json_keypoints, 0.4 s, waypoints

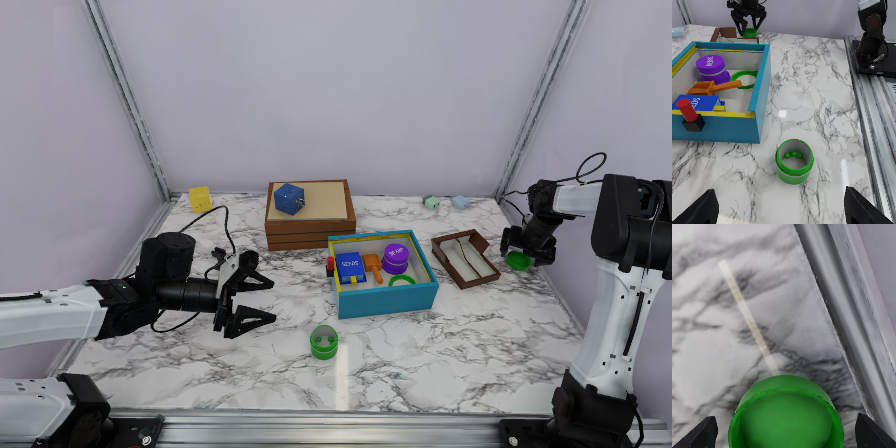R 442 -517 19, 23 -11 -97, -43 -90 0, 79. L 186 120 161, 17 -92 -35, -98 -19 3, 77. Camera -180 1 658, 76 -1 -64, 0 -100 1
{"right": {"points": [413.7, -503.6, 135.3, 462.8, -472.2, 19.4, 420.7, -561.3, 19.3]}, "left": {"points": [165.2, 230.3, 203.1, 137.8, 110.5, 162.4, 233.2, 129.0, 159.7]}}

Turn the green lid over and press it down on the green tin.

{"right": {"points": [413.1, -503.6, 134.6, 455.9, -485.4, 18.7, 426.3, -548.0, 18.7]}, "left": {"points": [182.3, 219.9, 227.2, 144.0, 97.3, 197.2, 252.4, 112.6, 196.4]}}
